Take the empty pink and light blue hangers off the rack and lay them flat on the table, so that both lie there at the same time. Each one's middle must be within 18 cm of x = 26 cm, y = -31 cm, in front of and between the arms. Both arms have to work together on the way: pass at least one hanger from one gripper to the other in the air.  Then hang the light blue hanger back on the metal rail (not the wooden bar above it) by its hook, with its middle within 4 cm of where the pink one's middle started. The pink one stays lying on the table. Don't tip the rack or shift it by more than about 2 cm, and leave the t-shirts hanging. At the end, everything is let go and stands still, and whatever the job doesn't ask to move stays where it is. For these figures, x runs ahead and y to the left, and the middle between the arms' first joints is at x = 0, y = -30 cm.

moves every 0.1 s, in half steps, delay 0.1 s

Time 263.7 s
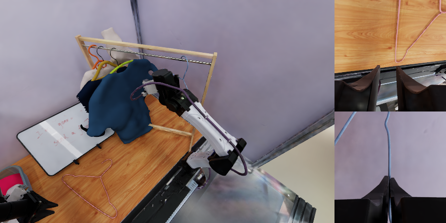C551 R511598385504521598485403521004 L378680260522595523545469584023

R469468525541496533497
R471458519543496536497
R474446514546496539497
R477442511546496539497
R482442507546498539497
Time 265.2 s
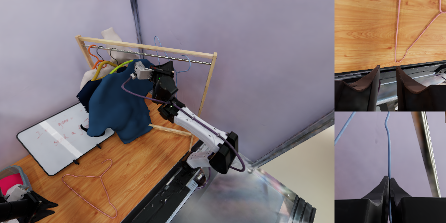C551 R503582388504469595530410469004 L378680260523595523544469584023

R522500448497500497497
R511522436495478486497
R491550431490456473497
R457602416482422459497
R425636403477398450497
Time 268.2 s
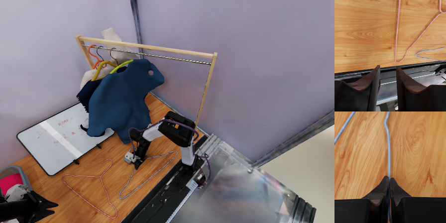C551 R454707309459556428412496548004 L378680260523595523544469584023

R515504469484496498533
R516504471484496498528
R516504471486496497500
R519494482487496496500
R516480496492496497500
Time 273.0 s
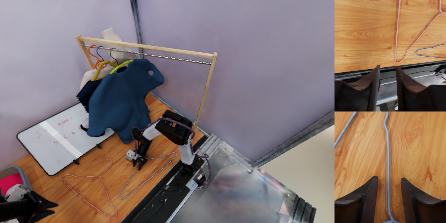C551 R454709310457551426413497548036 L378680260523595523544469584023

hold
hold
R501500499500500500465
R501498499500500500465
R501498499500500500477
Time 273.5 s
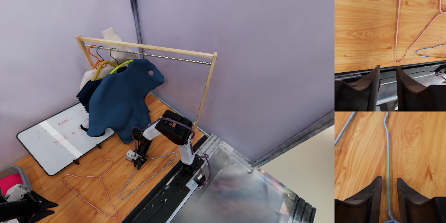C551 R455709310457552426413497549013 L378680260523595523544469584023

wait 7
R500478500
R499456501
R505418517517506509497
R508384531531512520497
R515348555556522538497
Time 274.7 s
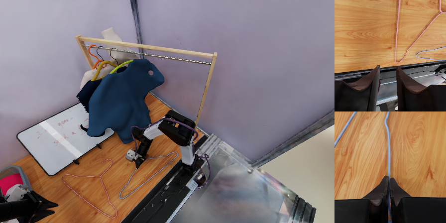C551 R455701311455555430413491549004 L378680260523595523544469584023

R530340568572532545497
R543342576580544548497
R543342584583552551497
R544342588578560555497
R547342591574566559497
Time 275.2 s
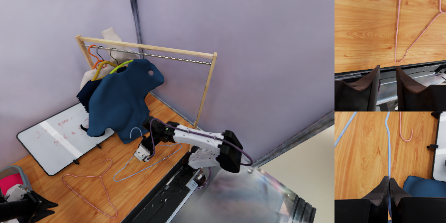C551 R463665322421555472439435546004 L378680260523595523544469584023

R553342591568570562497
R554330598564574569497
R562320610558582571497
R573312618554588576497
R586314628551598573497
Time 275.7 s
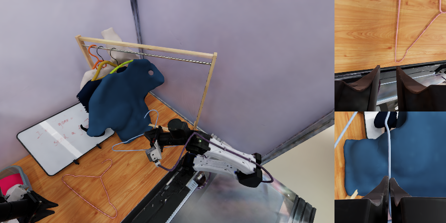C551 R474641332405526516480407530004 L378680260523595523544469584023

R597312634549608573497
R603306643549622564497
R607302647547634557497
R594300651539646549497
R586290648533652546497
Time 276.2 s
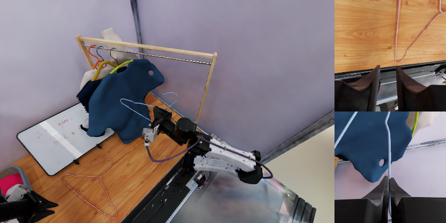C551 R485617354429489569516401501004 L378680260523595523544469584023

R580282634529642556497
R579294616527630565497
R575344580522600565497
R571380550519576562497
R565426518513548548497
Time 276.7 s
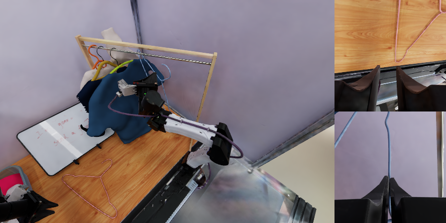C551 R486590382497472596519406472004 L378680260523595523544469584023

R552452499511528534497
R540468492508516523497
R531472492508510517497
R523474495507508516497
R518476496507506513497
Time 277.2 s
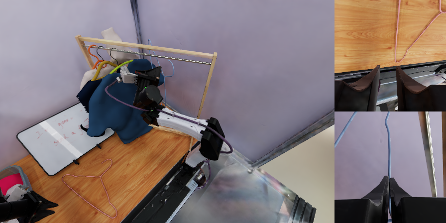C551 R491586383515469594526410466004 L378680260523595523544469584023

R514480497506504511497
R506488500503502506497
R500496503
R497500503
R497502503
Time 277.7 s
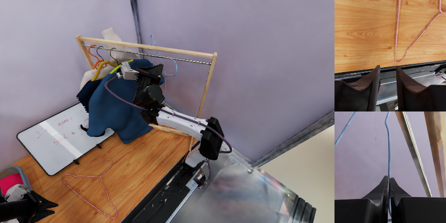C551 R493582382519467593531412463004 L378680260523595523544469584023

R497502503
hold
hold
hold
R496502501
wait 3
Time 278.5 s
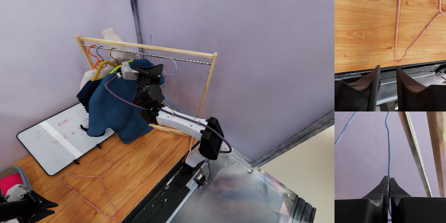C551 R493583382519468593530412463004 L378680260523595523544469584023

hold
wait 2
R497500506
R494498514
R491496525504498504497
R487492535510498507497
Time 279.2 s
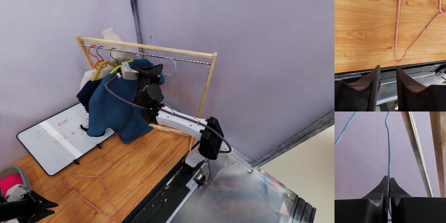C551 R493583384520468593529412464004 L378680260523595523544469584023

R484492538510496507497
R483492537511494506497
R485492531508494506497
R488494528506494503497
R491504525499494499497
